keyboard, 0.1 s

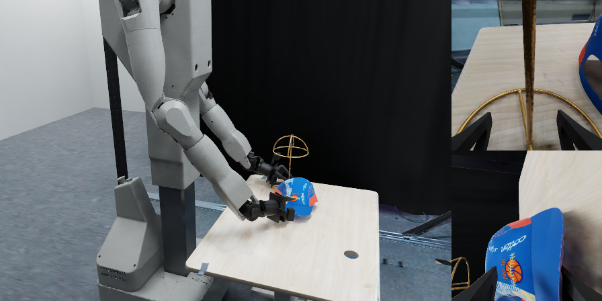R 257 726 1360, 83 19 52, -10 98 -20, 54. L 294 747 1647, 85 24 -47, -48 0 -88, 61. Base. Camera 785, 0 34 94, 100 0 0

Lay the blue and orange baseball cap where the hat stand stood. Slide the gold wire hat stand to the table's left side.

R> f3 s1 i1 e1 j2 z2 L> a7 r4 z29
